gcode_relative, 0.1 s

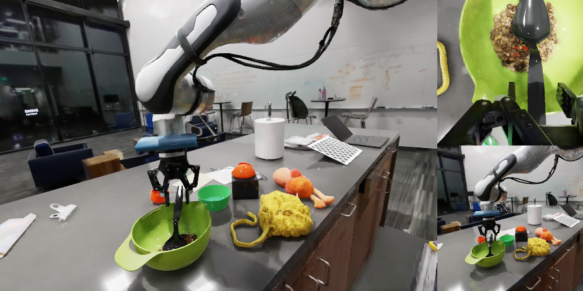R 546 195 109, -19 13 -97, 63 77 -2, 51. Camera 106 410 382, 74 -62 -26, -66 -75 -6

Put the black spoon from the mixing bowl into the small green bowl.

G91 G1 X-0.9 Y0.4 Z-3.3 A-0.3 B0.1 C0.0 S50.5
